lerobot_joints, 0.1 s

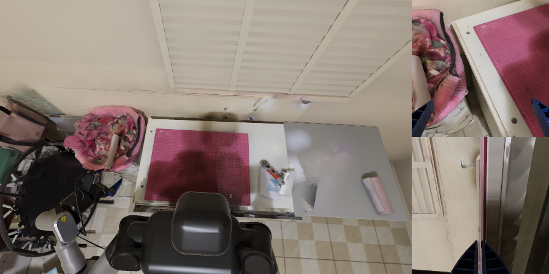R joints 45 -26 37 -84 -19 -69 -17, 124 -186 3, 99 14 0, 0 0 -100, 3. L joints 34 38 71 -130 -75 -82 -55, 244 416 229, 75 -31 -59, -38 -93 1, 102. Camera 54 -29 1178, 40 1 -92, 5 -100 1
{"right_j1.pos": 45.3, "right_j2.pos": -25.9, "right_j3.pos": 36.6, "right_j4.pos": -84.3, "right_j5.pos": -19.0, "right_j6.pos": -69.5, "right_j7.pos": -16.8, "right_grip.pos": 3, "left_j1.pos": 34.3, "left_j2.pos": 38.3, "left_j3.pos": 71.1, "left_j4.pos": -129.7, "left_j5.pos": -75.0, "left_j6.pos": -81.5, "left_j7.pos": -55.1, "left_grip.pos": 100}

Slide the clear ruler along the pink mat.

{"right_j1.pos": 45.7, "right_j2.pos": -26.4, "right_j3.pos": 36.9, "right_j4.pos": -82.5, "right_j5.pos": -18.5, "right_j6.pos": -71.6, "right_j7.pos": -16.3, "right_grip.pos": 0, "left_j1.pos": 34.3, "left_j2.pos": 38.3, "left_j3.pos": 71.1, "left_j4.pos": -129.7, "left_j5.pos": -75.0, "left_j6.pos": -81.5, "left_j7.pos": -55.1, "left_grip.pos": 100}
